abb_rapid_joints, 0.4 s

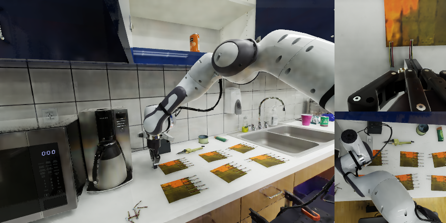R joints 12 51 13 -87 -13 136 -61, 647 281 20, -1 2 -100, -100 1 1, 5. Camera -46 487 424, 91 -39 -13, -40 -91 -5
MoveAbsJ [12.3,50.7,13.2,-86.7,-13.5,135.6,-60.8], vmax, fine, tool0;
g_MoveTo 5.3;

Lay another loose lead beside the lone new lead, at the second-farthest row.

MoveAbsJ [12.7,51.7,13.0,-85.4,-14.9,135.3,-60.0], vmax, fine, tool0;
g_MoveTo 0.0;
